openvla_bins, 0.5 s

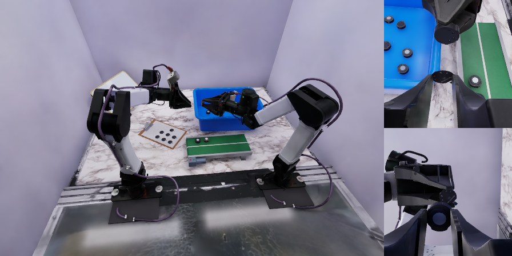R 67 -118 841, -87 -36 34, -7 76 64, 27. L -18 -116 832, 99 4 14, 8 63 -77, 22. Camera 710, 0 -73 -68

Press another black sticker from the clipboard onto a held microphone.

122 128 127 127 128 127 42 139 127 129 128 128 127 34
